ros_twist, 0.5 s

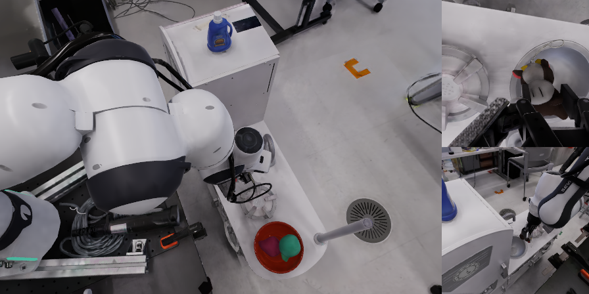R 543 70 99, 0 14 -99, -23 96 14, 38. Camera 379 -239 1046, 14 39 -91, 94 -34 0

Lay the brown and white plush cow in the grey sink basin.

twist: {linear: {x: 0.033, y: 0.090, z: -0.073}, angular: {x: 0.02, y: 0.07, z: -0.50}}
gripper: {position: 0.000}
